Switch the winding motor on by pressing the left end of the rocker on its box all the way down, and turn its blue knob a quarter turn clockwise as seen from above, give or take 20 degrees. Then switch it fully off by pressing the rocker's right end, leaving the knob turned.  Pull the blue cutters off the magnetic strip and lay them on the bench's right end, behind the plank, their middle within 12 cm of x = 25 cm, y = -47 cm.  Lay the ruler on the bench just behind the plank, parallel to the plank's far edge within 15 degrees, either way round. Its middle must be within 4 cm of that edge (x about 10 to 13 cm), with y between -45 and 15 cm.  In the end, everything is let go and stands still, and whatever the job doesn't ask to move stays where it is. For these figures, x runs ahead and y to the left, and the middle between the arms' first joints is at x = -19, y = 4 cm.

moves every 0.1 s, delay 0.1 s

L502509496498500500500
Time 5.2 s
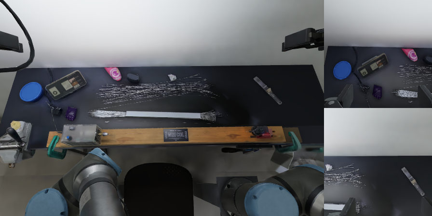C569 R589596331499589546600499503088 L406593326497588547600501504087

L508534486493500499500
L517567471486500498500
L526594456480500497500
L530607443477500498500
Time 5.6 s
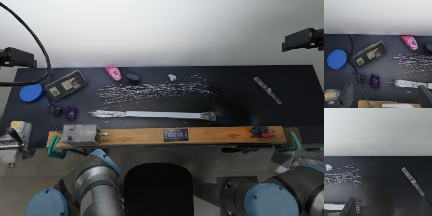C569 R589596331499589546600499503088 L410609320499593537600499504087

L531609435475501499500
L528599434477502500500
L523579443481502501500
L515551460488501501500
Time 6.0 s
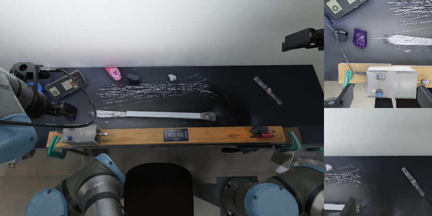C569 R589596331499589546600499503088 L420646298501600508600499503087

L507523481494501501500
L501505495
hold
hold
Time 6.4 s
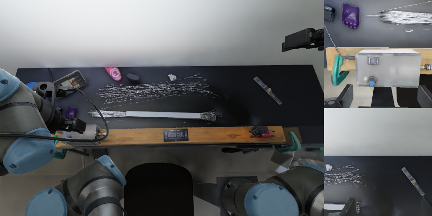C569 R589596331499589546600499503088 L423655290500600500600500502087

hold
L499504504500500500460
L499509507500500500460
L498512509500499500460
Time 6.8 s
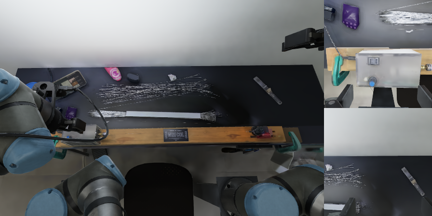C569 R589596331499589546600499503088 L423656291500600500600500502079

L499510506500499500466
L499509505500500500482
L500508505500500500489
L499509505
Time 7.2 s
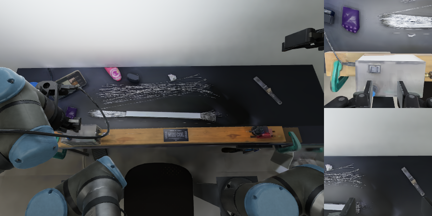C569 R589596331499589546600499503088 L422659293499600500600501502037

L499508505
L499508504
L500507504
L500506503
